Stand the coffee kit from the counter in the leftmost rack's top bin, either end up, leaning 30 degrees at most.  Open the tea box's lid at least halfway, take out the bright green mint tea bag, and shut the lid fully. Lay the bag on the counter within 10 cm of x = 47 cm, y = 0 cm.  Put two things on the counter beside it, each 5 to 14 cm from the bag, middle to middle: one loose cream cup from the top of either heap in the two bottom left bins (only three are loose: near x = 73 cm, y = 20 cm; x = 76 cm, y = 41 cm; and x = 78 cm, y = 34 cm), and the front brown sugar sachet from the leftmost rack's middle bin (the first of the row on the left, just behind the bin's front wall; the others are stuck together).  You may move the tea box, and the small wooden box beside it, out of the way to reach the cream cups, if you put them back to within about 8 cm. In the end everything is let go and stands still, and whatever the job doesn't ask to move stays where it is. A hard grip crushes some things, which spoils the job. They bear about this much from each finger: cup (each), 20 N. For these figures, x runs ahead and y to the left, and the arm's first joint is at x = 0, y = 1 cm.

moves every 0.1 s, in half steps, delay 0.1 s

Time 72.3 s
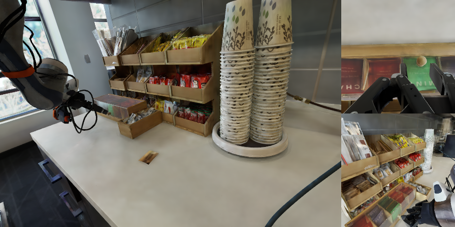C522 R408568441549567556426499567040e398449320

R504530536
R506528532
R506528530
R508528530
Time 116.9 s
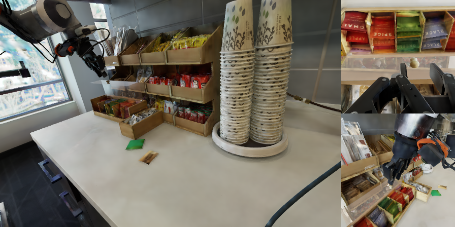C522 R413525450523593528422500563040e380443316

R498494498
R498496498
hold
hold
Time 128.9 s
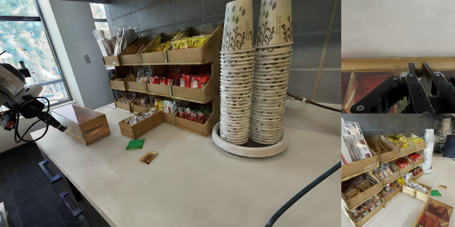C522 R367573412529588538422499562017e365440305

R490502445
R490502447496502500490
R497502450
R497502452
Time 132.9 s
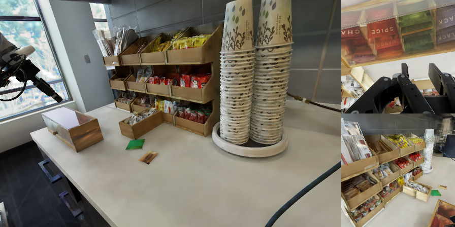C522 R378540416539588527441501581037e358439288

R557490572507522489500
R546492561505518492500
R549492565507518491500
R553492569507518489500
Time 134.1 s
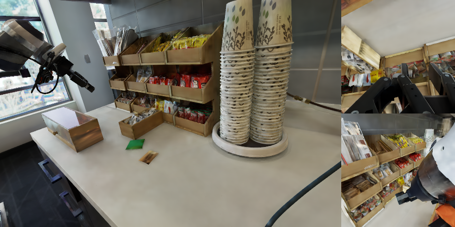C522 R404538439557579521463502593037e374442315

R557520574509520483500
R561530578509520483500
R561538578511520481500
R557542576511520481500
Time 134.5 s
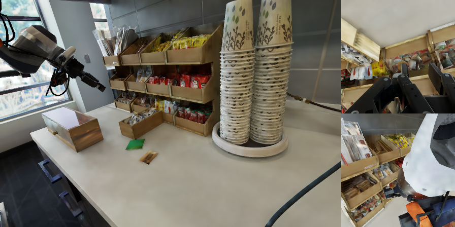C522 R415542447565574516473503596037e380447326

R557546574510520477500
R555546570510520473500e513566597
R547540565510516473500e502562588
R540538551510514467500
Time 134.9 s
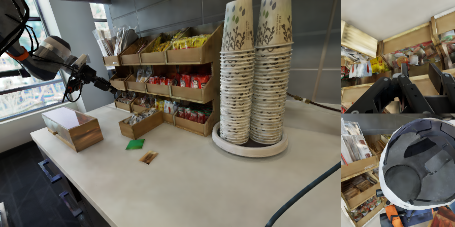C522 R426549454574566511483503599037e385455337

R531532540512510463500
R522524531512506465500
R516518525510504463500
R513512521510504465500
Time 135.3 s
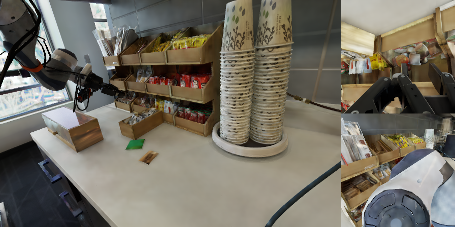C522 R431554456584554507489503599037e385462346

R509508521510502467500
R505506522510502471500
R504504524510500469500
R504502524510500467500
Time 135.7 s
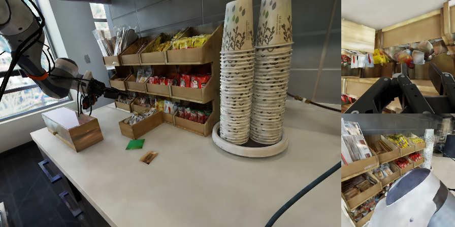C522 R435557456591542505493503600037e384466351

R502504526508500465500
R498504526508500469500
R494500526506498478500
R490496527507496485500
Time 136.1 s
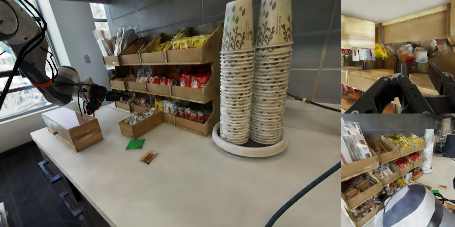C522 R436558456595530503496504600037e382470354

R490490525507494489500
R490488523507494491500
R489488521508494493500
R487494517506496494500
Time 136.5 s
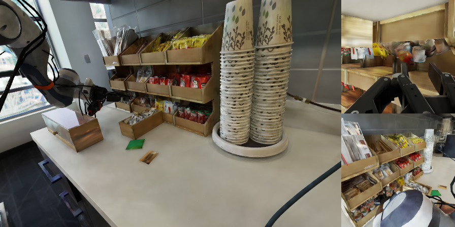C522 R436557458596527504495502600037e381472356

R491498511
R496502506
hold
R504502500
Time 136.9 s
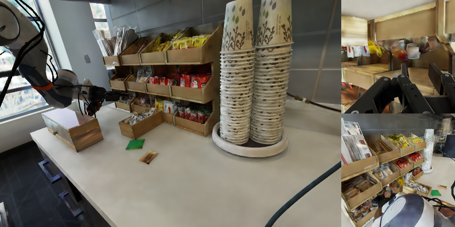C522 R435557459596526506493500600037e380472357

hold
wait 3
R518502499
R536504502500500498500
R552506504500500496500
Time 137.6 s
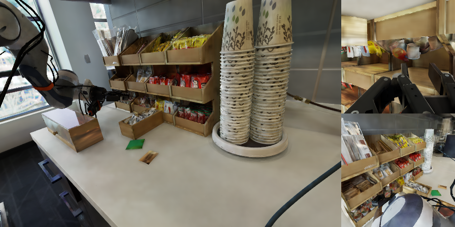C522 R436557459597525506494500600037e381473357

R559510506500498496500
R545512507
R537512510
R531510510502498502500
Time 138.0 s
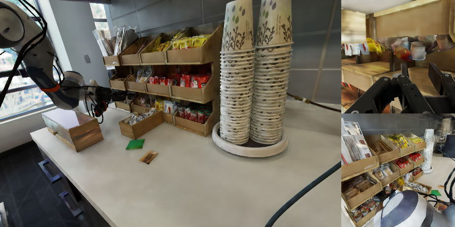C522 R444557459598521505495501600037e382474357

R529508512
R523506510
R523506510500496502500
R523506510
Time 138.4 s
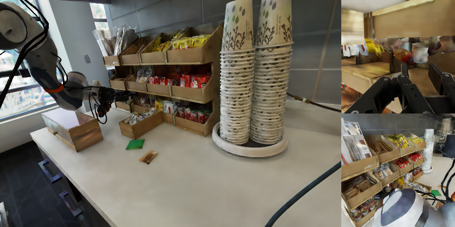C522 R447558459598520505495501600037e383475358

R523506510
R523508510
R523508510
R519508509
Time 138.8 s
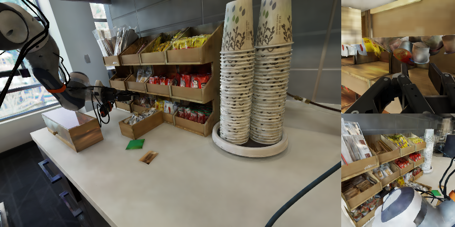C522 R450557460598519505495501600037e384476358

R513508509
R507508508
R505508508
R503508508
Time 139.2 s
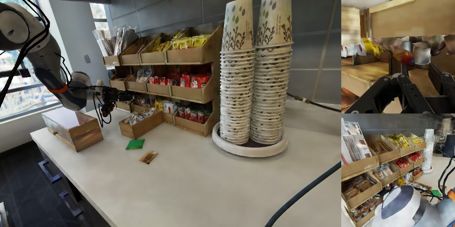C522 R451557460598519505495501600037e385476358

R503508508
R504506506
R504504504
hold
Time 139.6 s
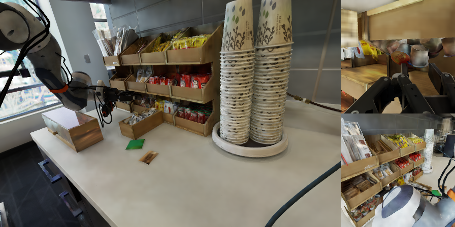C522 R452559461598521506494500600037e385476358

hold
hold
hold
hold
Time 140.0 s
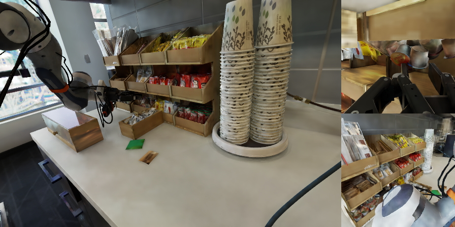C522 R452559461597522506493501600037e385476358

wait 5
R504498500
R510500501
R510500501
R516502503
R520504505
R520504503
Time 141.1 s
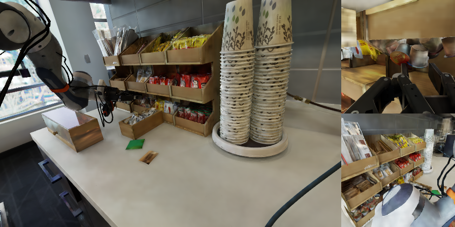C522 R453558461597521506493501600037e386476358

R516504503
R510506503
R506506504
R506506504
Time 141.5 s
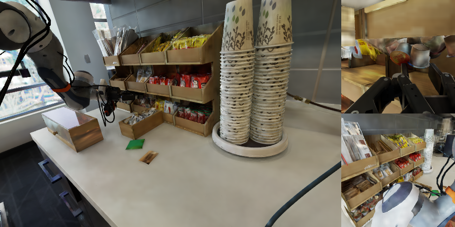C522 R454558461597522506493501600037e386476358

R506506504
R506506502
R504504502
hold
hold
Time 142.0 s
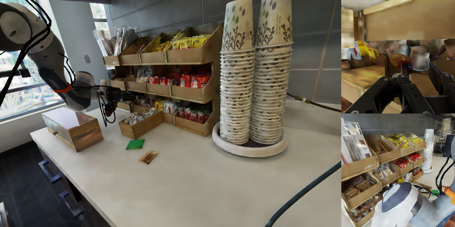C522 R455559461597521506493501600037e386477358

hold
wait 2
R500500498500500498492
R500500498500500498492
R500500498502500500495
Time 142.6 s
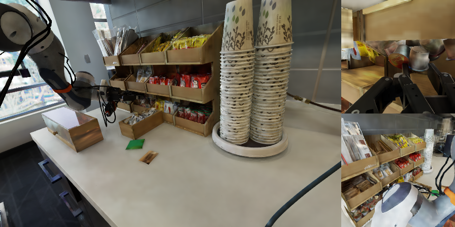C522 R455559462597521507493501600029e387477358

hold
hold
hold
hold
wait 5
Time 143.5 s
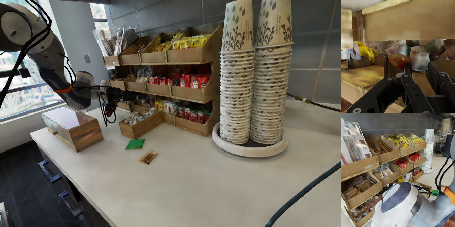C522 R455559462598521507493500600029e387477358

hold
hold
R496498500490498499500
R492494503482496497500
R482492505472494498500
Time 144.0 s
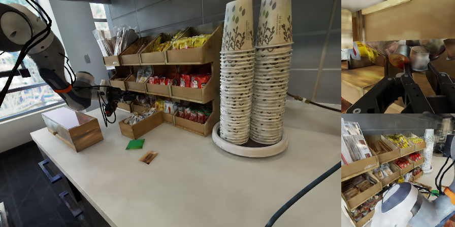C522 R455559462598521507493502600029e386477358

R474490508466492498500
R460490505472492500500
R448490502480494501500
R437492492486492503500
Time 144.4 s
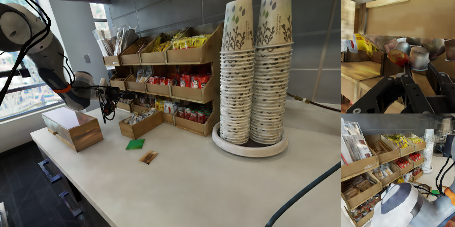C522 R453558463597521508489513599029e385476358

R435494482488492505500
R438496474490494507500
R448498469490494507500
R458496469492496507500
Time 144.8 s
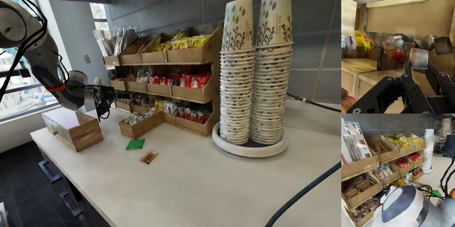C522 R445557463597522512484515598029e384474357

R466494470494496504500
R470492474496498506500
R472490478496498506500
R472490478498498506500
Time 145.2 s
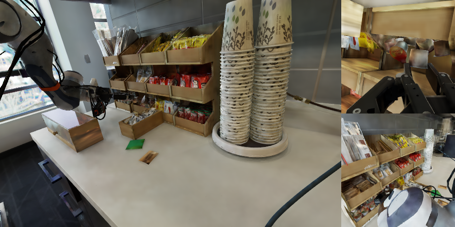C522 R442558461596524514482517597029e383471355

R472490478498498506500
R477492482
R483492483
R487492485
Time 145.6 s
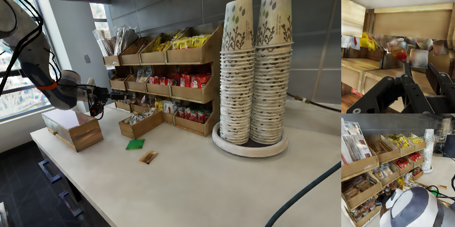C522 R439557460596525515480517597029e382469354

R489494487
R489494489
R491494489
R491492491
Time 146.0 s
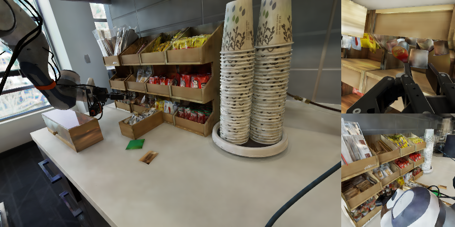C522 R439557459596525515480517597029e382468353

R494494494
R496496496
hold
hold
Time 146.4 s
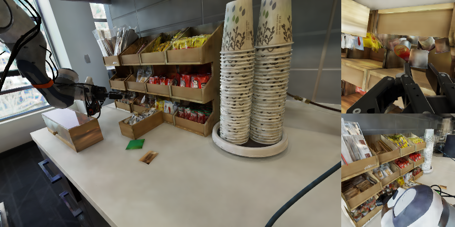C522 R438556458595526515481516597029e382467352

hold
hold
hold
hold
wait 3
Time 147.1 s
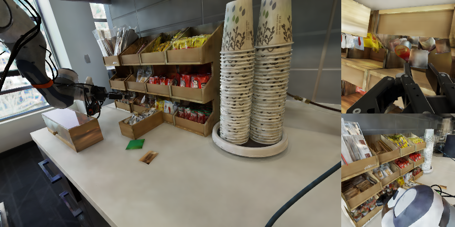C522 R438556458595526515481517597029e382467352

hold
R495482490505500514500
R487464479512502527500
R494438448515500539500
R505418420513496543500
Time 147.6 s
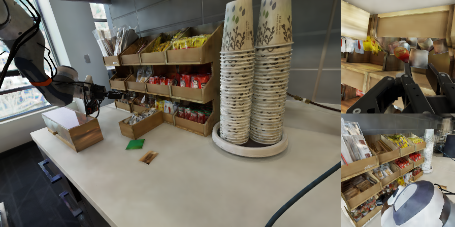C522 R436555457592536515480511597029e382462347

R521420396509494538500
R528432384506492530500
R528450382504492524500
R530474384501494516500
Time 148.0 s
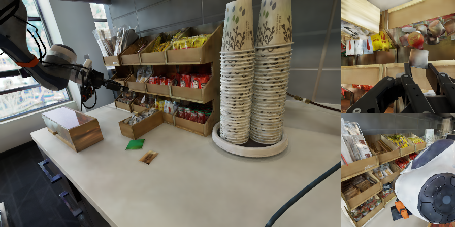C522 R441543446583551520475502597029e383450331

R534490387501494510500
R541498391500496506500
R532502416
R537502419500496500500
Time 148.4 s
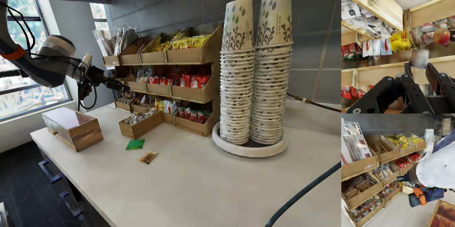C522 R446543432580556522474500597029e381444319

R543502421500494496500
R550504414502492494500
R543502429502494496500
R543502427504496496500
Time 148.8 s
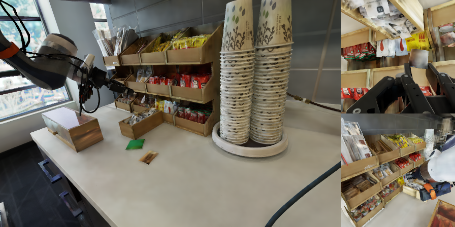C522 R453544422579556523471502596029e379442312

R543500425504496496500
R549502419506496496500
R537502431506496496500
R539502427506496496500
